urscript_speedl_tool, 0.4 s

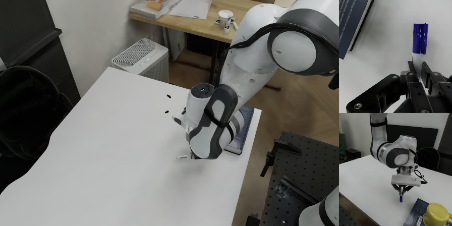R 91 902 566, -1 100 1, 10 1 -99, 15. Camera 962, 0 76 65, 100 0 0

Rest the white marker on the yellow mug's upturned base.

speedl(in_tool([0.065, -0.071, -0.190, 0.00, 0.00, 0.00]), a=5)
rq_move(255)
